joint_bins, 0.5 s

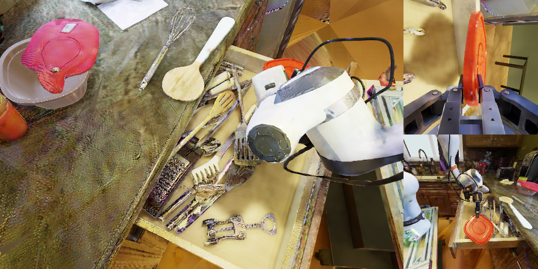R joints 52 21 -47 -137 -37 115 55, 382 -142 -37, -35 -75 -56, -25 -50 83, 20. Camera 593 288 514, 3 -45 -89, -100 -7 0

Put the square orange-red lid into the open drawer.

121 140 138 131 139 143 127 73
